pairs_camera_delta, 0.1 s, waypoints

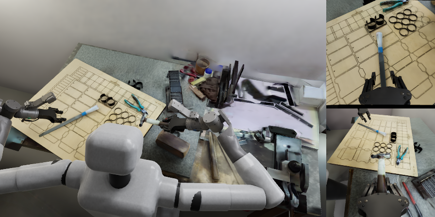R 3 72 1159, -78 6 62, 35 -79 51, 25. L -518 38 1283, 57 12 82, 52 72 -46, 43. Camera 1194, 0 -54 -84

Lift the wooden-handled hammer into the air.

R: position x=-5 y=+3 z=+2 rotation rx=-0.2 ry=-0.7 rz=-0.5 grip=-25 | L: position x=+0 y=+0 z=+0 rotation rx=+0.1 ry=+0.2 rz=-0.2 grip=+1
